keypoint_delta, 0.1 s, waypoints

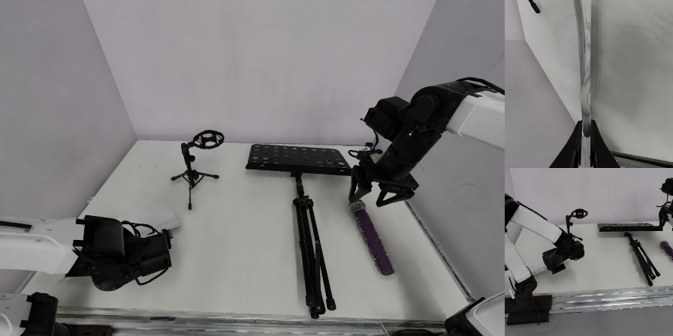R 273 384 334, -16 99 0, -99 -16 3, 65. L -309 518 270, -41 71 57, 39 70 -60, 14. Camera 591, 1 66 75, 100 -2 0

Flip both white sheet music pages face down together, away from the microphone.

R500500500505501501496499500 L496456512556550440500506512
